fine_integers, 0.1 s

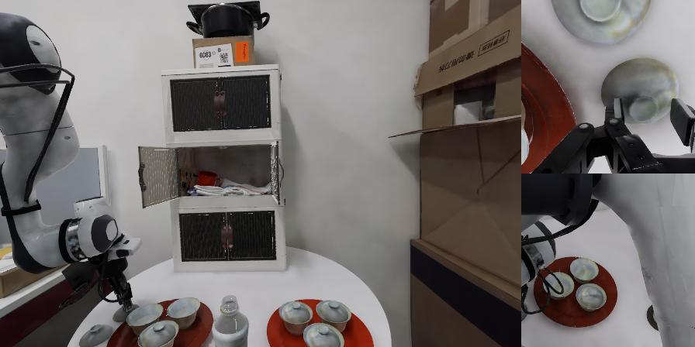R 477 262 33, 19 -6 -98, 32 95 0, 45. Camera 25 -382 459, 92 37 -6, 37 -93 -4
47734,26161,3324,4700,29009,-482,4479

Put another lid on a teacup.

47484,26087,3301,4787,29009,-424,4469
